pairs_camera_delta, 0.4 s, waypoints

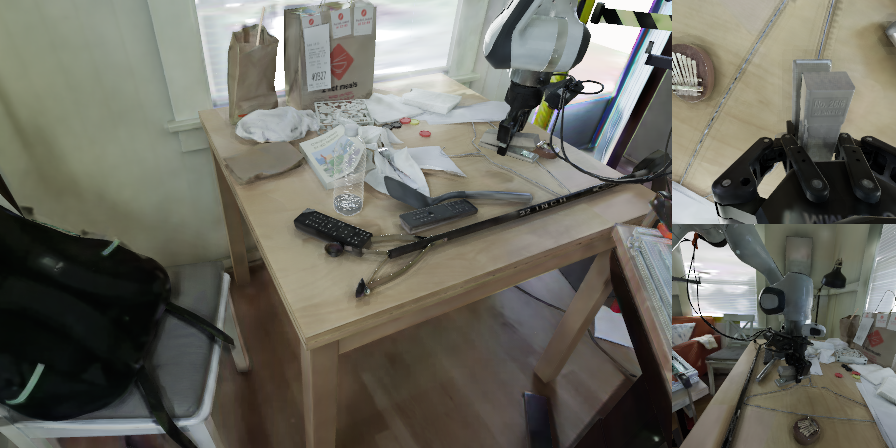R 419 -188 1038, -4 77 64, -65 47 -60, 39. Camera 557, 2 -77 -63

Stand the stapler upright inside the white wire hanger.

position x=+15 y=-23 z=+52 rotation rx=-1.3 ry=+17.1 rz=+12.8 grip=-39
